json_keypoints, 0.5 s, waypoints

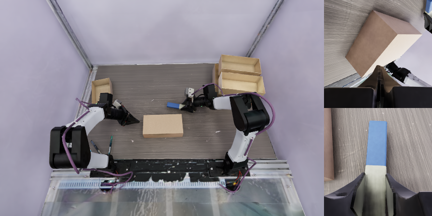R 361 -92 32, 16 90 -40, 99 -15 4, 31. L 244 173 86, 22 -66 -72, 55 -52 65, 0. Camera -113 16 856, 49 2 -87, 0 -100 -3
{"right": {"points": [342.3, -200.7, 79.5, 335.8, -88.2, 30.9, 386.2, -96.0, 33.1]}, "left": {"points": [217.4, 252.6, 171.8, 249.1, 168.1, 92.2, 238.1, 178.6, 79.2]}}

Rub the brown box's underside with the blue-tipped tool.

{"right": {"points": [327.5, -204.1, 82.2, 304.9, -90.0, 36.0, 375.7, -100.7, 30.6]}, "left": {"points": [212.5, 250.3, 134.9, 245.1, 167.9, 53.3, 233.4, 178.2, 40.7]}}
